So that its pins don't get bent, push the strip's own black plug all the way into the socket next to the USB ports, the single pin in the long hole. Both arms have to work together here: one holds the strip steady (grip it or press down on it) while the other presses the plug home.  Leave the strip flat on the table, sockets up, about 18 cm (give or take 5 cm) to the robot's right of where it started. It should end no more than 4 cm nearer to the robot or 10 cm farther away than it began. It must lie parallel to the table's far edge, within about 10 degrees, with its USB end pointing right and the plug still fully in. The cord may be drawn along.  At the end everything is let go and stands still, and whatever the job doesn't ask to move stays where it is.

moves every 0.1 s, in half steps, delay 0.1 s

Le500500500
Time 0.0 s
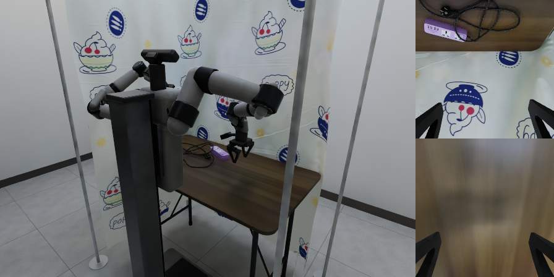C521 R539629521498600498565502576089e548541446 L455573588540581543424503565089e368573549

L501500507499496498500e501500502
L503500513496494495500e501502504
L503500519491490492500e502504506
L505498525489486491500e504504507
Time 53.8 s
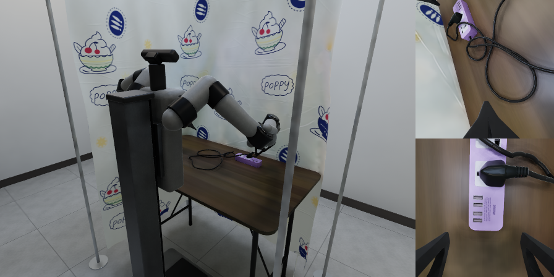C521 R572640565471593524565500576071e549580471 L483621613575560472434568467000e395552578

hold
hold
hold
hold
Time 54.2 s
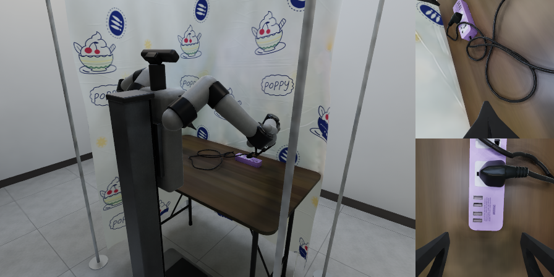C521 R572640565471593524565500576071e549580471 L483621613575560472434568467000e395552578

done
